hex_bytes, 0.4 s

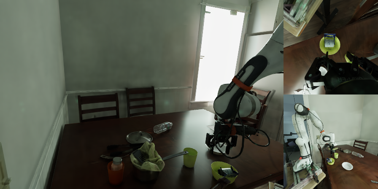R 403 447 692, 0 100 -4, -100 0 -5, 74. Camera 575, 1 23 97, 100 -4 0

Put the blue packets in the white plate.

87C7668C780C80080D1CB
